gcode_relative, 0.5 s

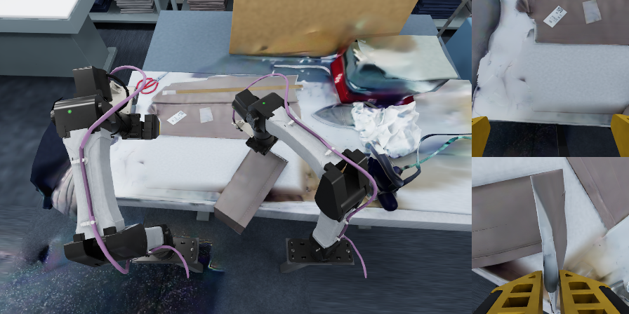R 303 -75 165, 21 -15 -97, 73 -63 26, 8. L 272 294 309, 48 1 -88, -1 -100 -1, 93. Camera -118 7 880, 47 2 -88, 1 -100 -2

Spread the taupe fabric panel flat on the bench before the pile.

T1 G91 G1 X42.4 Y-47.1 Z84.4 A-11.9 B-13.8 C1.9 S0.0
